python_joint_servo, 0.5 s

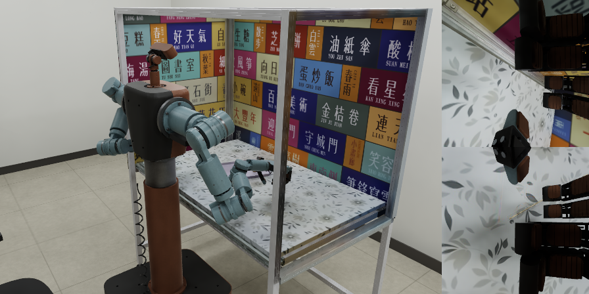R joints 110 -73 30 96 -42 -58 -103, 432 -254 71, -22 13 -97, -90 36 26, 38, tips -73 -73 108, -78 -120 115, -57 -134 114, -14 -81 62, 5 -92 53. L joints -46 -123 -105 125 -152 -30 -15, 356 412 149, 31 1 -95, 69 68 24, 39, tips -73 77 105, -76 124 112, -54 139 112, -12 82 61, 8 92 53. Camera -723 -1440 851, 56 76 -34, 81 -59 0
right.servo_j([1.923, -1.272, 0.515, 1.676, -0.740, -1.009, -1.801])
right.gripper.move(0.038)
right.move_thumb(-0.073, -0.073, 0.108)
right.move_index(-0.078, -0.120, 0.115)
right.move_middle(-0.057, -0.134, 0.114)
right.move_ring(-0.014, -0.081, 0.062)
right.move_little(0.005, -0.092, 0.053)
left.servo_j([-0.809, -2.147, -1.833, 2.179, -2.658, -0.531, -0.257])
left.gripper.move(0.039)
left.move_thumb(-0.073, 0.077, 0.105)
left.move_index(-0.076, 0.124, 0.112)
left.move_middle(-0.054, 0.139, 0.112)
left.move_ring(-0.012, 0.082, 0.061)
left.move_little(0.008, 0.092, 0.053)

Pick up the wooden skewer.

right.servo_j([2.385, -1.280, 0.343, 1.403, 0.103, -0.774, -2.218])
right.gripper.move(0.040)
right.move_thumb(-0.073, -0.074, 0.108)
right.move_index(-0.078, -0.119, 0.115)
right.move_middle(-0.057, -0.134, 0.113)
left.servo_j([-0.810, -2.150, -1.837, 2.178, -2.649, -0.534, -0.265])
left.gripper.move(0.041)
